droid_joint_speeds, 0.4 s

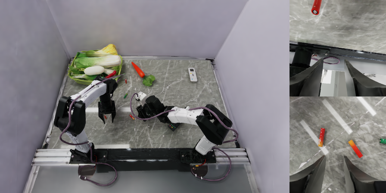R joints 49 94 45 9 -5 4, 248 19 54, 42 65 -63, 78 -61 -10, 36. L joints -21 99 71 -79 4 -31, 186 204 96, -28 2 -96, 18 -98 -8, 41. Camera -181 20 953, 52 -3 -85, -1 -100 2

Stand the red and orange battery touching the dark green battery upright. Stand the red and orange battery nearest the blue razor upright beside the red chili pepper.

[-0.32, 0.06, -0.11, 0.28, -0.60, -0.32, 0.58, -0.15, 0.20, 0.12, 0.22, 0.12, -0.56, 0.55]
